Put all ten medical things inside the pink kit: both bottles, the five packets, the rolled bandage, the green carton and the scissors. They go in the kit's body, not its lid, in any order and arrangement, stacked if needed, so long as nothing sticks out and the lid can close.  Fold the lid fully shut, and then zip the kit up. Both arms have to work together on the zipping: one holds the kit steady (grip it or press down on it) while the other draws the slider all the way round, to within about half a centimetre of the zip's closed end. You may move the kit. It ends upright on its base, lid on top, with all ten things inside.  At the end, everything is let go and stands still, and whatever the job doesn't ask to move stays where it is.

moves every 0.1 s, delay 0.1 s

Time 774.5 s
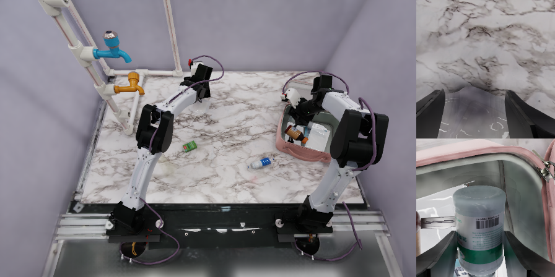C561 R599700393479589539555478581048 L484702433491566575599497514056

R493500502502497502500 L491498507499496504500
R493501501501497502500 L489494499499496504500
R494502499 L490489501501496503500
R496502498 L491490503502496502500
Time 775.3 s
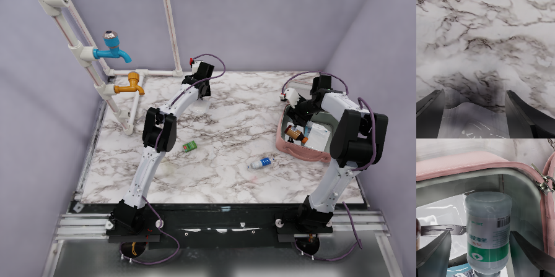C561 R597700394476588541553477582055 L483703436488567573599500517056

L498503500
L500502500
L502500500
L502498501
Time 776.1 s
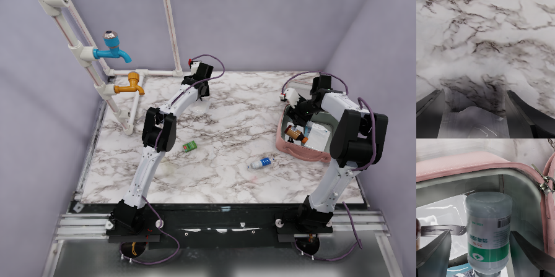C561 R597700394476588541553477582055 L482705436486567573598501518056

L502492501
L502493500
L501503502
L501513503
L501519503
L500523502
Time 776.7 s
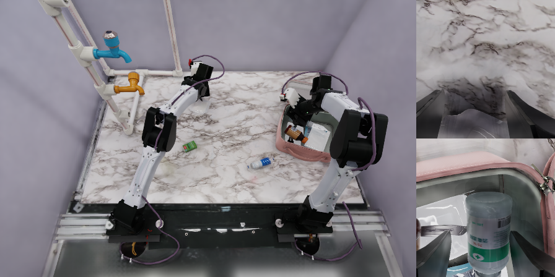C561 R597700394476588541553477582055 L482706437486566574598500518056

L500523501
L500525500
L499521500
L499518500
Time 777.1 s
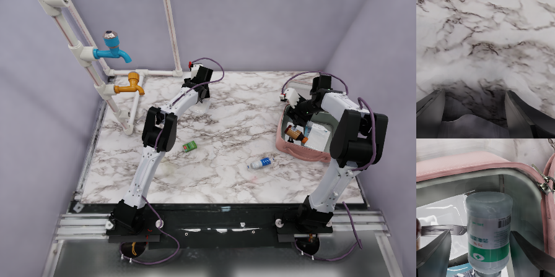C561 R597700394476588541553477582055 L482709437486565575598499518056

L501518487494500501500
L503518474490501500500
L505519461486501499500
L506519451483501499500
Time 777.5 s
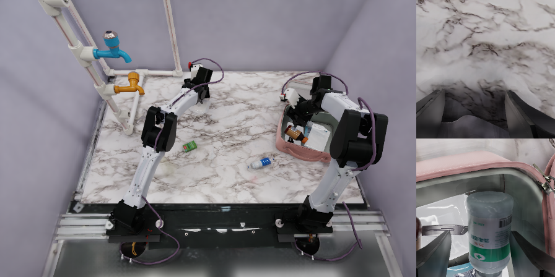C561 R597700394476588540553477582055 L482709436486565575598498519056

L511519445481501499500
L515519442480502498500
L515519440479503498500
L514518439479503498500
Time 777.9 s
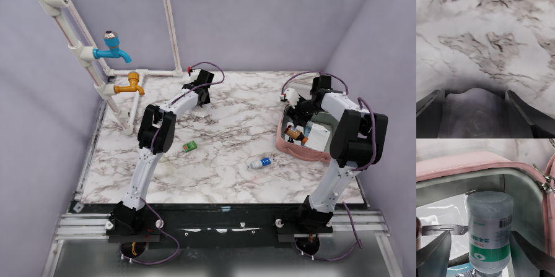C561 R597700394476588540553477582055 L483709425487572568598498520056

L511518439479502498500
L510517439479502499500
L511517438478502499500
L510516438478502499500
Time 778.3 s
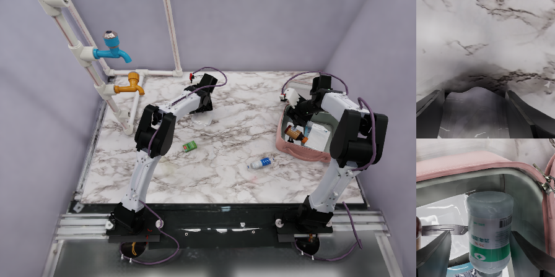C561 R597700394476588540553477582055 L486710412490580559598498520056

R501482500 L509516440479501499500
R501465500 L508515441479501499500
R500440500 L505515453483501500500
R499420500 L502514465486501500500
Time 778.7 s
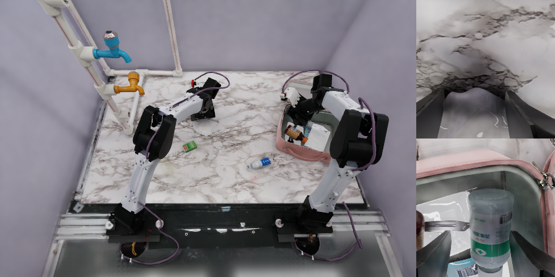C561 R597697394475589539553479582055 L489710400492587549598498520056

R473429493500501501535 L500498474489501501500
R447447484497501502535 L498483478490501502500
R421477475492501504526 L495464474492503502476
R411495474489502505500 L494445474495505501476
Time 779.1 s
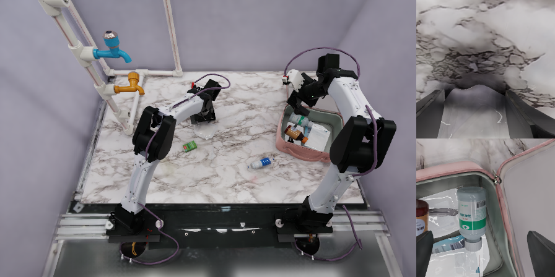C561 R588676395475587542551475582089 L489709396491589544598500520053

R415501478490506504500 L486436461501512499483
R420502481492508504500 L479436449505517499500
R422505485493509504500 L470447435507523500500
R421508488494510504500 L471454436510526500500
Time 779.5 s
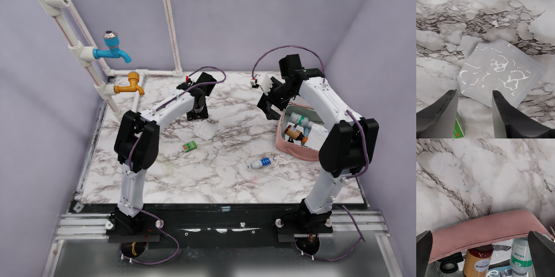C561 R558676388470590533549485586089 L482690385495588548599498514032

R420514492494510504500 L472462441512528499500
R420523494494510504500 L471466444512528500500
R419529495493509504500 L468468447511527500500
R418528497495509504500 L464468449510526501500
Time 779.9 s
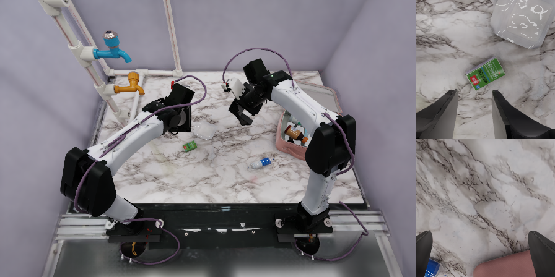C561 R532679382468591527550492586089 L471674365509580560600495492032

R417525500496509504500 L457472451508523501500
R416523500497509505500 L453476450505522503500
R430520501497508504500 L451482446502522504500
R446518500497508503500 L451487443499522505500
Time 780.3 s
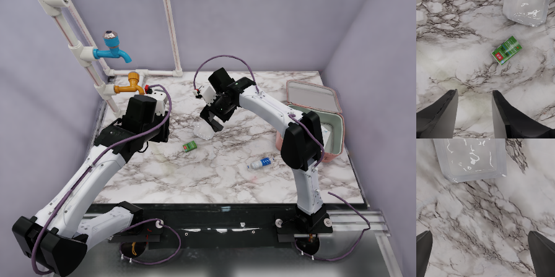C561 R505686379466591523552498585089 L455658352521567572597495476032

R473513502498507501500 L454491442496523505500
R491509503498507500500 L458492442495524505500
R501506505499505499500 L473494451494525503500
R502505506499504499500 L488492460495526500500
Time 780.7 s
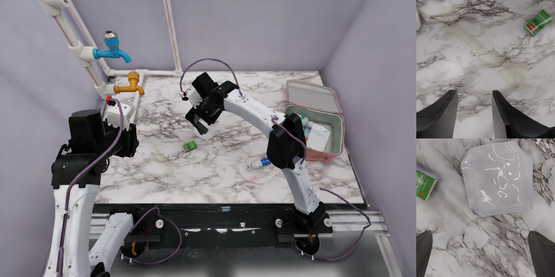C561 R494689378464591522555501583089 L433650337520563575596503472032

R502505506500503500500 L508497473496526496500
R502507506 L518501484496523494500
R502508505 L521504493495518493500
R501508504 L518503497496513493500
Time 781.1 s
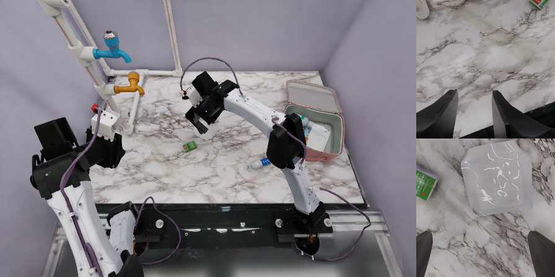C561 R494688378465591522556502583089 L428647329526564572592506461032

R500507504 L514502499496510493500
R500504503 L512501500496508493500
R500500503 L510501501497506494500
R499498502 L508500501498504496500
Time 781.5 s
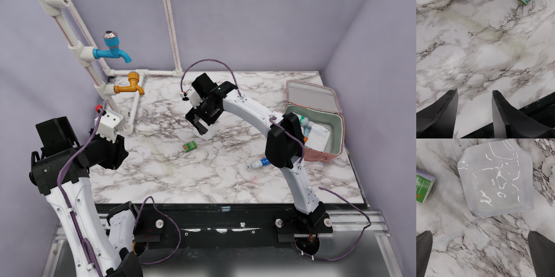C561 R495691378466591522557502582089 L431648328533566568589502454032

L505499499500502498500
L504498499
R501499498 L501498500
R501499498
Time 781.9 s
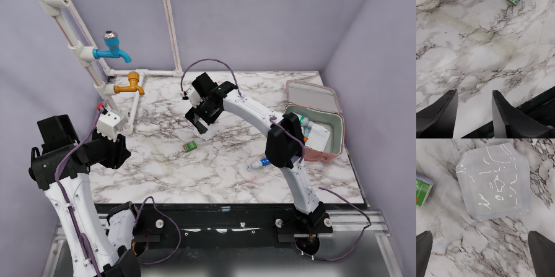C561 R494691379465591523558501582089 L432648328538565566587499451032

R501498499
R500496500
R500496500
R500496500
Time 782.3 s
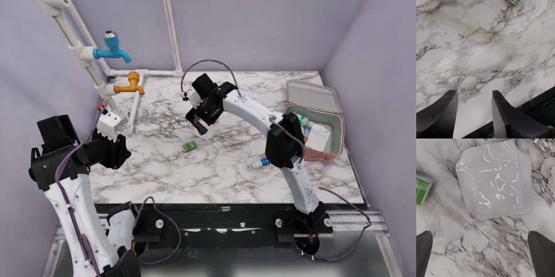C561 R495692379466591522558502582089 L433648328538565566587500451032

R500496500
R499496500
R499509507501494500500 L498500501
R499521514501487500500
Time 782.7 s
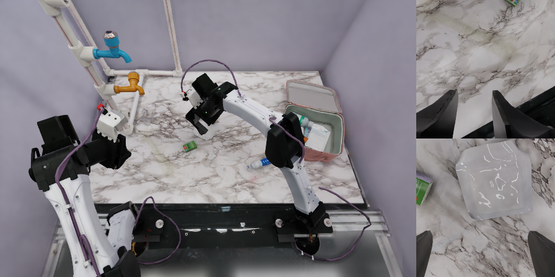C561 R495692379466591522557502582089 L433648328538565566587499451032

R499531519501483500500
R497540521500481500500
R495534514499484500500
R493521507499488501500
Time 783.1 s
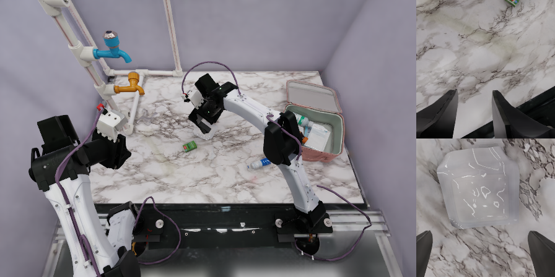C561 R497698384465592520549500587089 L433648328538565566587499451032

R491507502500492502500
R490499502501494503500
R490500501500495503500
R491501500500496503500
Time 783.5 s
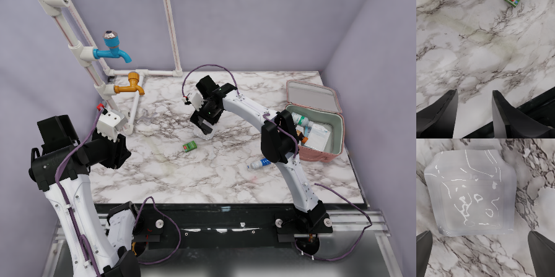C561 R497701385465592518544500590089 L433648328538565566587499451032

R493502500499497502500
R496506498
R498507498
R500506497
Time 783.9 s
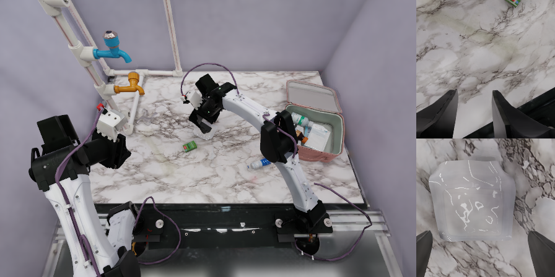C561 R495701386461591517542501591089 L433648328537565566587500451032

R501502497
R500499498
R501499498
R501499498
R501499498
R501499498
R500499498
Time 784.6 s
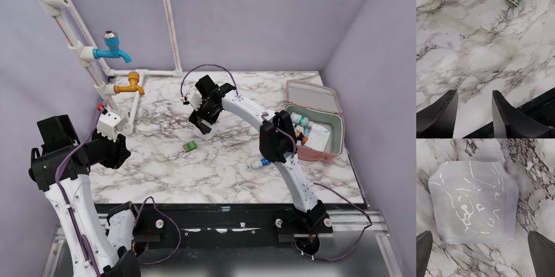C561 R495702386462591516541501591089 L432648328537565566587500451032

hold
hold
hold
hold
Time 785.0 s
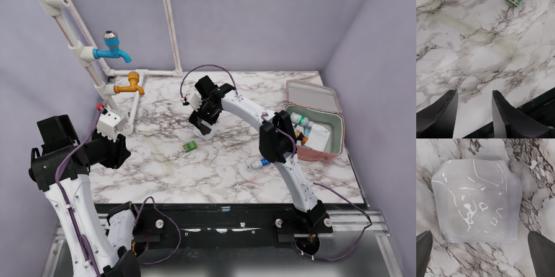C561 R495702385462591515541502591089 L432648328537565566587500451032

hold
R496508496509500497500
R492517490517499494500
R493524490516499494500
R491515498515500497500
R492503509511502502500
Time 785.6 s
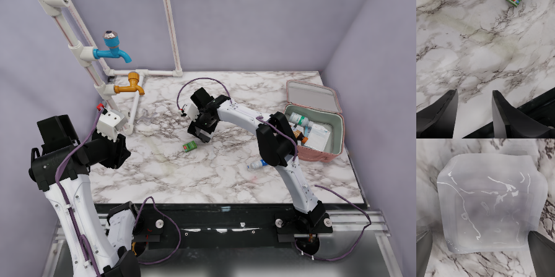C561 R494709380468593520537492592089 L432648328537565566587500451032

R500503512508503502500
R505504510505504500500
R507504509504503500500
R509504513504503499500
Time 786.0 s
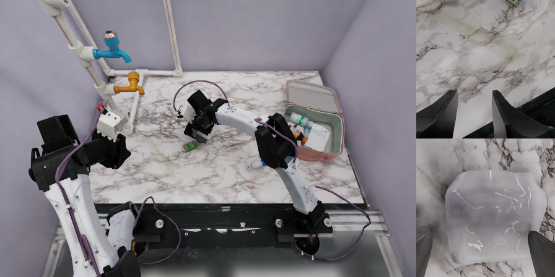C561 R491709380465591525537489592089 L432648328537565566587500451032

R511505517503503499500
R512505519503503499500
R513505521502503499500
R509505517
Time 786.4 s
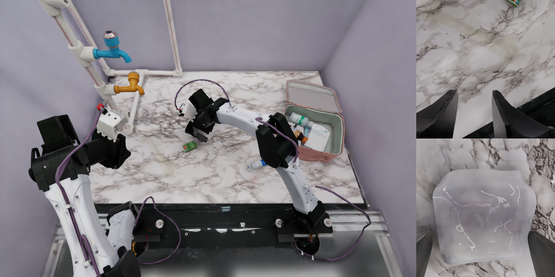C561 R492709383466590527539488591089 L432648328537565566587500451032

R505505513
R503509509493499502500
R503512508485499505500
R504512505485499505500
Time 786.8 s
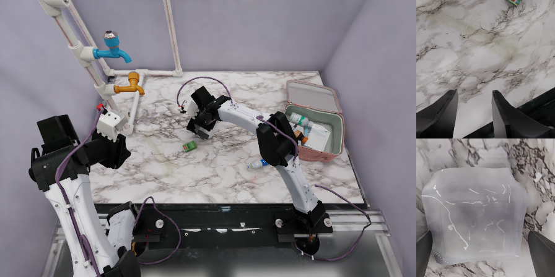C561 R493709386465590527540489591089 L432648328537565566587500451032

R508511497487499502500
R508510488490498500500
R503508487493498499500
R501508488494497499500
